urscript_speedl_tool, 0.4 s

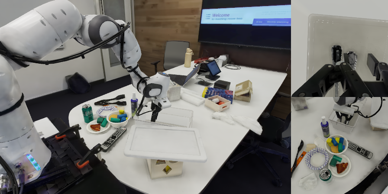R 42 609 845, -16 99 5, 24 -1 97, 37. Camera 635, 0 44 90, 100 1 0

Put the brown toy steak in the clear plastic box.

speedl(in_tool([0.000, -0.001, 0.001, 0.00, 0.00, 0.00]), a=5)
rq_move(151)
